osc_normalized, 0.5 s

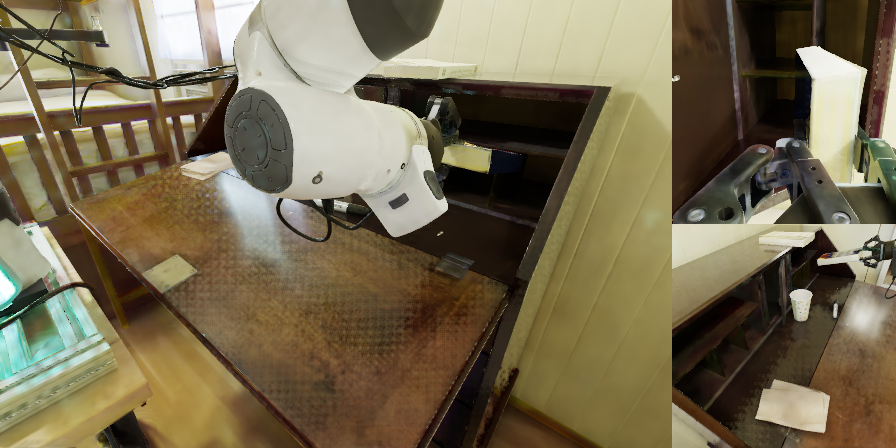R 520 -468 164, 97 1 -24, 24 -1 97, 30. Camera 60 -665 299, 65 60 -47, 68 -73 0

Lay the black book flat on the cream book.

[-0.024, 0.217, 0.513, 0.009, -0.148, -0.010, 1.00]
